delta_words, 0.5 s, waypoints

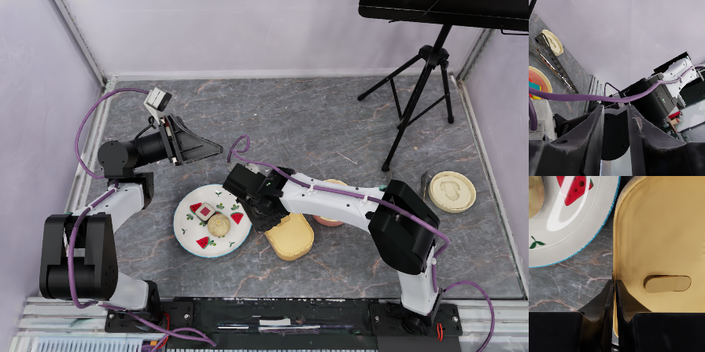R -29 907 377, -17 95 28, 87 1 50, 3. L -119 667 450, 96 -16 23, -2 -85 -53, 21. Camera 969, -3 87 49, 100 3 0

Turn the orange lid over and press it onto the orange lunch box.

R tipnear 1 open 15 L right 0 tipaway 0 open 1
